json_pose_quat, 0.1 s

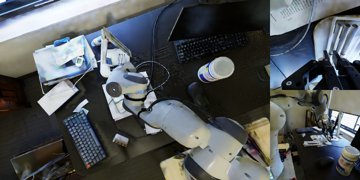R 733 305 45, 42 -24 -87, 47 88 -2, 15. Camera 498 333 1048, 8 -3 -100, -39 -92 0
{"arm": {"position": [0.733, 0.305, 0.045], "rotation": [0.243, 0.235, 0.939, -0.069], "gripper": 0.015}}

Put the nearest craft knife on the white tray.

{"arm": {"position": [0.741, 0.308, 0.031], "rotation": [0.249, 0.235, 0.937, -0.065]}}
